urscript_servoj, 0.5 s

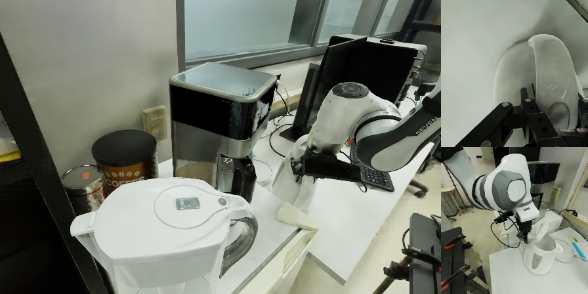R joints -14 22 0 -135 -38 162 85, 520 -120 164, 10 -19 -98, 88 48 0, 33. Camera 430 525 650, 46 -70 -55, -80 -59 7
servoj([-0.2455, 0.3852, 0.0083, -2.3537, -0.6615, 2.8253, 1.4862])
rq_move(159)

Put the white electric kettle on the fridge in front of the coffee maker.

servoj([-0.2618, 0.3337, 0.0327, -2.3635, -0.6103, 2.7863, 1.4356])
rq_move(255)
